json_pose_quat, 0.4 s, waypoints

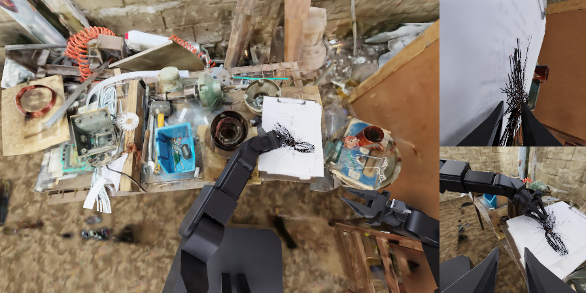R 401 -292 253, 43 87 -26, 90 -44 0, 29. L 615 -134 125, 38 -79 -47, 9 -47 88, 21. Camera 374 99 885, 25 1 -97, 4 -100 0
{"right": {"position": [0.401, -0.292, 0.253], "rotation": [0.322, -0.673, -0.420, -0.517], "gripper": 0.029}, "left": {"position": [0.615, -0.134, 0.125], "rotation": [0.494, 0.846, 0.140, 0.146], "gripper": 0.021}}

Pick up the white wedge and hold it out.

{"right": {"position": [0.402, -0.292, 0.253], "gripper": 0.030}, "left": {"position": [0.583, -0.084, 0.195], "rotation": [0.463, 0.860, 0.090, 0.194], "gripper": 0.022}}
